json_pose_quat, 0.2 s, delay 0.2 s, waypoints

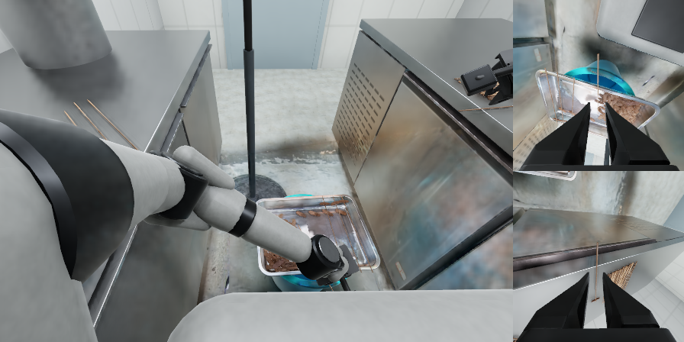R 535 -472 848, 47 -21 -86, 88 12 45, 21. L 305 -138 464, 18 -15 -97, -27 94 -20, 23. Base. Camera 68 59 1094, 70 -1 -71, -1 -100 0
{"right": {"position": [0.535, -0.472, 0.848], "rotation": [0.253, 0.659, 0.703, 0.086], "gripper": 0.021}, "left": {"position": [0.305, -0.138, 0.464], "rotation": [0.081, -0.143, 0.982, -0.088], "gripper": 0.023}, "base": [0.000, 0.000, 0.000]}

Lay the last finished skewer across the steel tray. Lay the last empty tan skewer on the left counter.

{"right": {"position": [0.536, -0.480, 0.848], "rotation": [0.254, 0.667, 0.695, 0.082]}, "left": {"position": [0.307, -0.140, 0.456], "rotation": [0.082, -0.143, 0.982, -0.088], "gripper": 0.024}}
